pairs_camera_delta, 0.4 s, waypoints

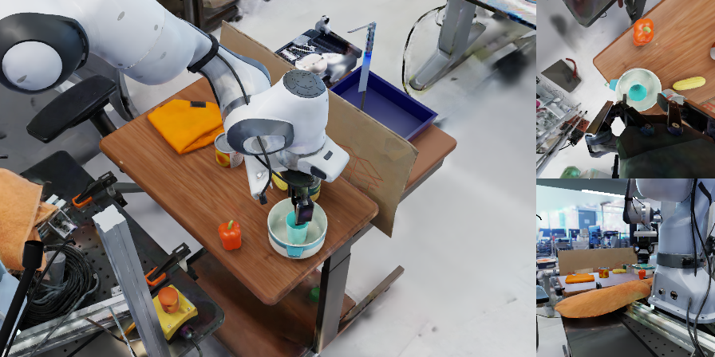R 57 59 1316, -1 62 78, -18 -77 61, 68. Camera 1175, 0 -62 -78

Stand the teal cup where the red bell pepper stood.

position x=+1 y=+30 z=+34 rotation rx=-0.1 ry=+0.4 rz=+0.2 grip=+1
